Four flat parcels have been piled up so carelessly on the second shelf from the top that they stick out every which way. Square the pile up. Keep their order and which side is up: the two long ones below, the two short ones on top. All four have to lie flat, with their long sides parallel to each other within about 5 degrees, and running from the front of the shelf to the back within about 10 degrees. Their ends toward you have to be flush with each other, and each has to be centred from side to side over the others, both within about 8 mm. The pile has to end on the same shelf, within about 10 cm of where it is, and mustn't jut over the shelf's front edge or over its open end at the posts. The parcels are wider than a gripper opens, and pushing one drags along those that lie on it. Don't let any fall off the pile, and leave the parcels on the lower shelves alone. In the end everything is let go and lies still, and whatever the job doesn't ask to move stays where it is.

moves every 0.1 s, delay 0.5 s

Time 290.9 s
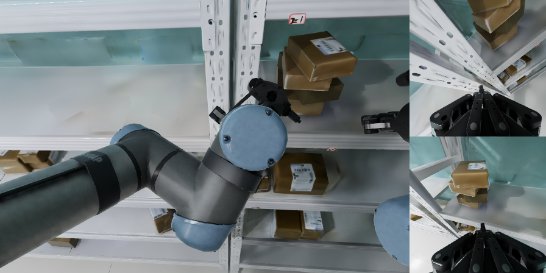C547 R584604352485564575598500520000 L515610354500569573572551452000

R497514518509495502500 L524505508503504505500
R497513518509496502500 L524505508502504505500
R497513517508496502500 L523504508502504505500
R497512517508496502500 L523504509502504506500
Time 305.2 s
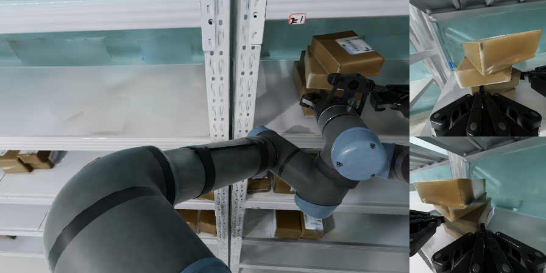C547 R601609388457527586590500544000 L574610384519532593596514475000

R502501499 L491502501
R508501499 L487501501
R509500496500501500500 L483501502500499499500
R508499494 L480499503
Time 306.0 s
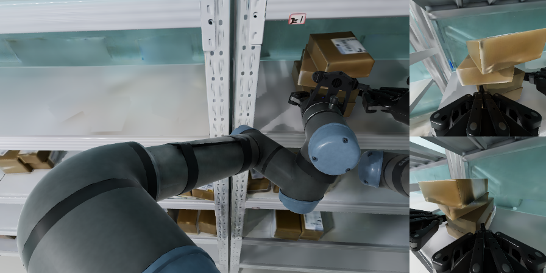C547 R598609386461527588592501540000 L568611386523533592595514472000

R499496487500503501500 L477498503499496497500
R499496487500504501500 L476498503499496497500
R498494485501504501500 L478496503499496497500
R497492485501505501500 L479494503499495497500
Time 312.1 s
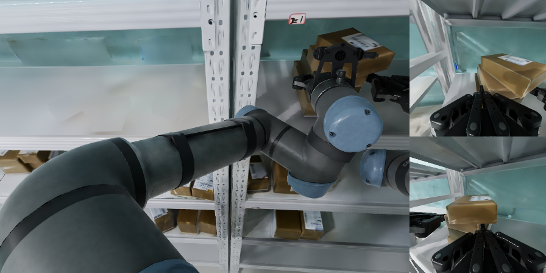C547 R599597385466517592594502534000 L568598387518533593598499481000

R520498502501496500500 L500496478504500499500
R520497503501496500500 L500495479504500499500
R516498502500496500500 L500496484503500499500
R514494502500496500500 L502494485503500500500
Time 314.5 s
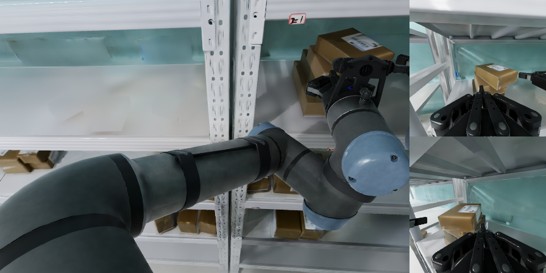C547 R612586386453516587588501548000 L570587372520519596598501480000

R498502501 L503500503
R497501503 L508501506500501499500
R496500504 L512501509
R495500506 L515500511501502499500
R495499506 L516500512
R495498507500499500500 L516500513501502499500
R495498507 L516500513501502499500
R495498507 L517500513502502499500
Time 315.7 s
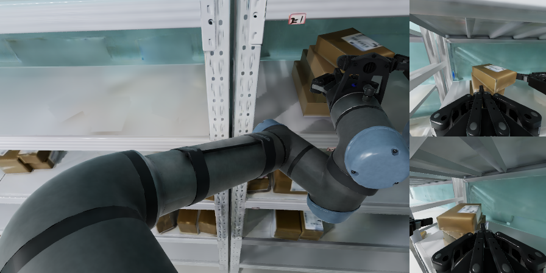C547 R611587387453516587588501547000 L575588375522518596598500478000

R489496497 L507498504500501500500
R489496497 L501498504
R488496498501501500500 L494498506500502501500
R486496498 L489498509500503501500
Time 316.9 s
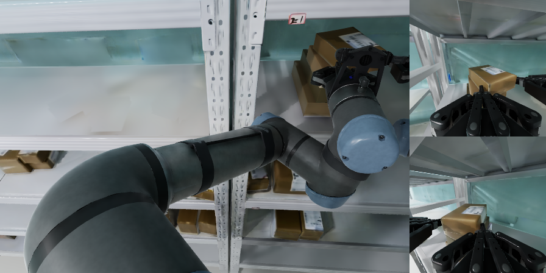C547 R604586388454516588589501546000 L577588382525517595597500474000

R492499498 L491499504
R496499499 L493499502
R503499499 L491499500
R509498499 L487498500
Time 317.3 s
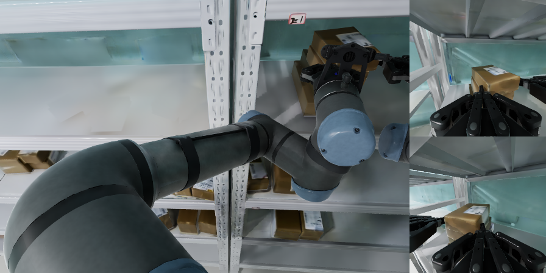C547 R600586387457516589590501543000 L572588385528517594596500471000

R510504498499501499500 L488502499499500500500
R510509498 L491506499
R507514497498501499500 L494511498498500500500
R504518497 L497515498
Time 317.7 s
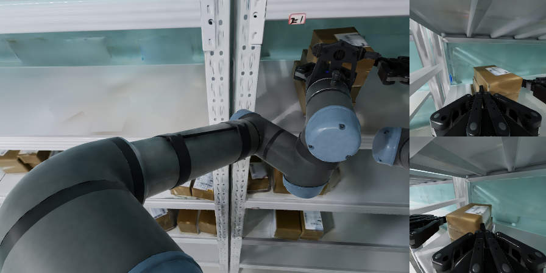C547 R598587387458516590591501542000 L570588387529517594595500470000

R502520496497501499500 L498517497498500500500
R501520496 L498518497498500500500
R501521496 L499521498497499500500
R501521497 L499522498
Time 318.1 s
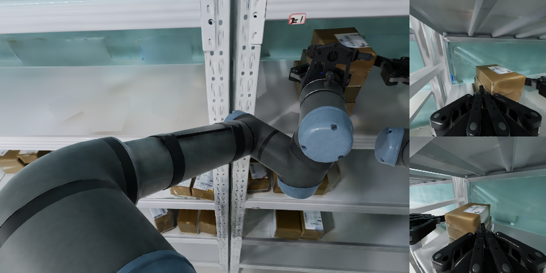C547 R600587387459516590591500542000 L567589387529518594595500470000

R500521497498501499500 L500523498
R500521497 L500522497498499501500
R500516497 L500517497
R500515498 L500516497
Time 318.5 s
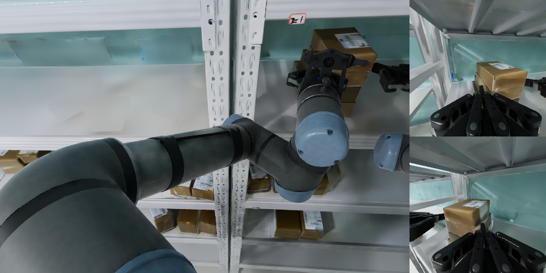C547 R601592386460518590591501541000 L567593386529519594595500470000

R500514498 L500515498498500500500
R500513498499500499500 L500514498
R500513498 L501514498
R500512498 L501513498
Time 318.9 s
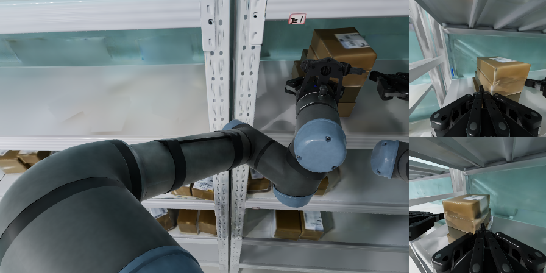C547 R601597385460520590592501540000 L566598386528521593596500471000

R500512498498500500500 L500513498499500500500
R500511498 L500512498
R500510499 L500511498499500501500
R500509499 L501510498
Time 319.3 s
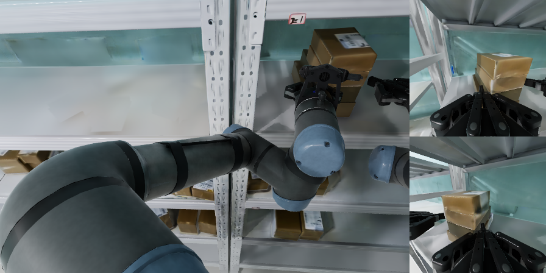C547 R601600384461520590592501540000 L566601385528523593596500471000

R500508499 L501509498
R500507499 L501508498499500500500
R500507499499500499500 L501507498
R500506499 L500507499
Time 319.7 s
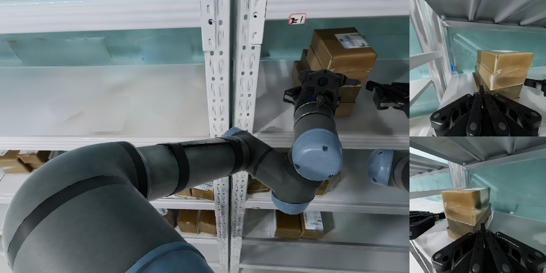C547 R601603384461522589592501540000 L566604385528523593596500471000

R500505499 L500506499
R500505499 L501506499
R499504499 L501505499499500500500
R499504499 L501505499
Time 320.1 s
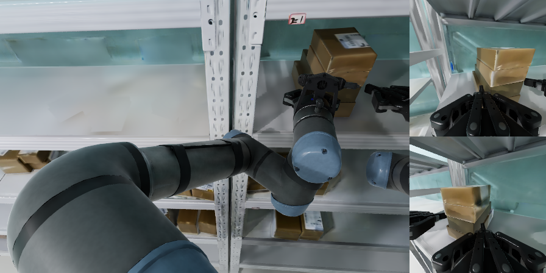C547 R601605384461522589592501540000 L566606385528524593596500471000

R500504500 L500505499
R500504500 L500505499
R500504500 L500505499
R500504499 L500505499
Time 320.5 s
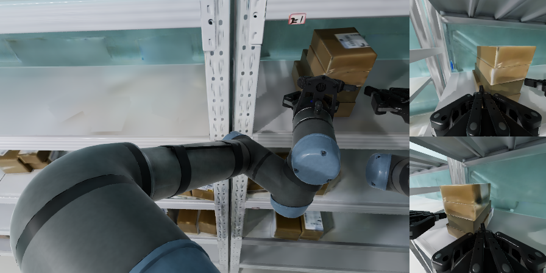C547 R601607383461523589592501540000 L566608385528524593596500471000

R500504499 L501505499
R500504499 L501505499499500500500
R500504499 L501505499
R500503499 L500504499
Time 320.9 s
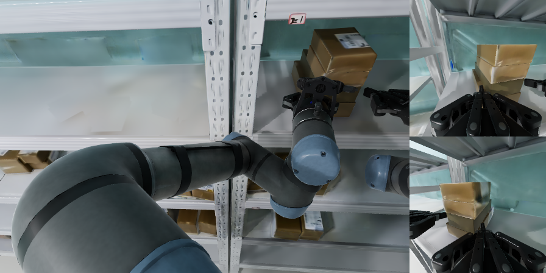C547 R601608383461523589592501540000 L566609385528525593596500471000

R500502500 L500504499
L500503499
L501502499
hold
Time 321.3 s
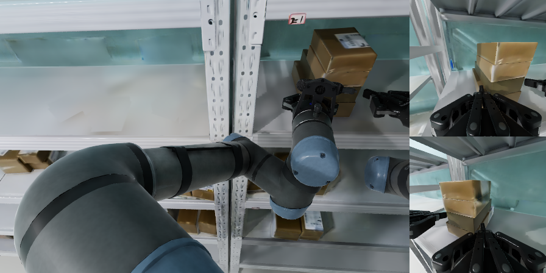C547 R601609383461523589592501540000 L566610385528525593596500471000

hold
hold
hold
hold
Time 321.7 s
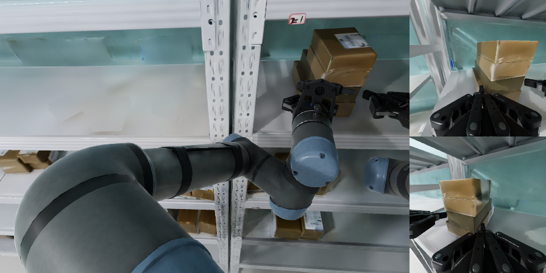C547 R601610383461523589592501540000 L566611385528526592596499471000

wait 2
R499500503499501499500 L501500503500502501500
R498500506498501499500 L502500505499504501500
R497501509497500498500 L504501508499506501500
R496500511497500498500 L504501510498507501500
R493499509497500498500 L506500508499506501500
R490499506 L508499506499504501500
R489498504 L509497503
R488498502 L510496502
R489498500 L506497501
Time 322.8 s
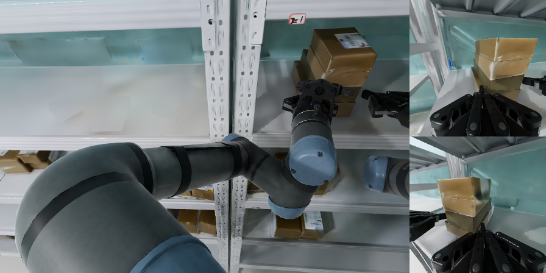C547 R600610385462525589592501539000 L567612386531527591595500468000

R490497499500501500500 L503497501
R489498498500503500500 L497497501
R488498498500504500500 L494497501
R488499498500504500500 L493498501
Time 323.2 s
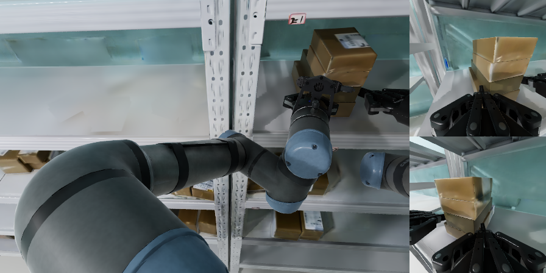C547 R598610386462527588592500539000 L569611387534528590594500465000

R489499498500503500500 L493499501500501500500
R493500498 L495499500
R496500498 L496499500
R502500498 L492499500
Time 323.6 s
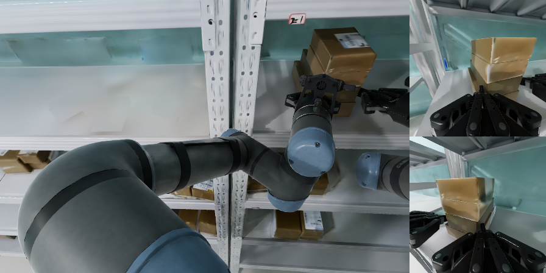C547 R596609386464528589593500538000 L569611387533528590594500465000

R508500498 L488499500
R508500493 L488499495
R507500489 L489498491
R504501490 L492497491
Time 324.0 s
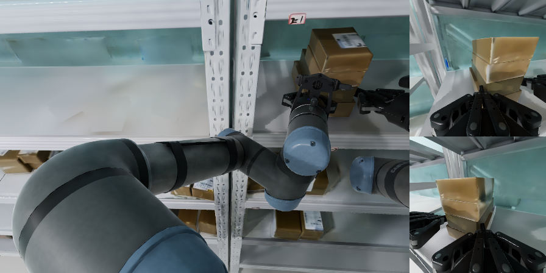C547 R595609386466528590594500535000 L568611388533529590594500465000

R501501488 L495497489
R500500487 L497497488
R499500487 L498497488
R499500487 L498497487
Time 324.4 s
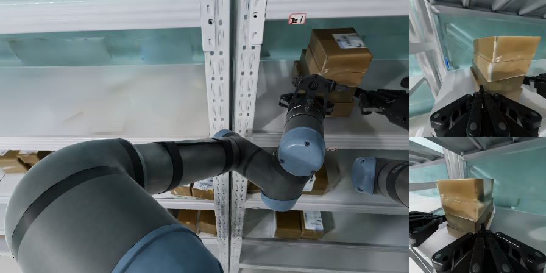C547 R596609385466527590594500535000 L566612387534529589593500464000

R499500487 L498498488
R499500488 L498498488
R499500489 L498498489
R499500490501500500540 L499497490501500499540
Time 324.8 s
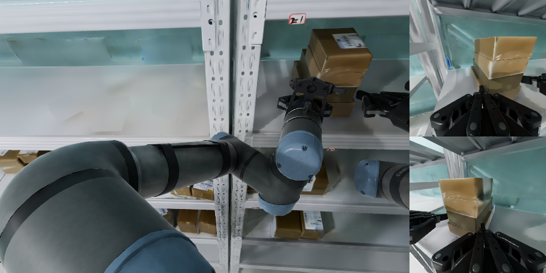C547 R597610383466528590594500535000 L565612385534529589593501464000

R499499491501500500540 L499497491501500499540
R499499491501500500540 L499497492501500499540
R499499492500500500540 L499497492500500499540
R499500492500500500533 L498497493500500500532
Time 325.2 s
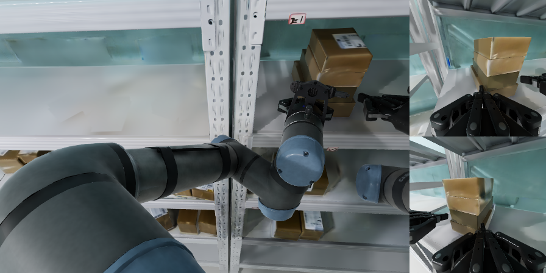C547 R596610380466528590594500535000 L564612382534529589593501464000

R499500493500500500518 L498497494500500500517
R500500494 L498498495
R500500495500500500540 L499498495500500500540
R500500495500500500540 L499498495500501500540
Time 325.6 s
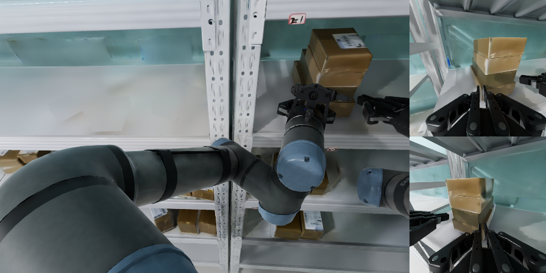C547 R596610378466527590594500535018 L564612380534528590593500464019

R499500495500500500540 L499498495500501500540
R499500495500500500540 L499498495500500500540
R499500495500500500533 L499498495501500500532
R499500495500500500517 L499498495501500499517
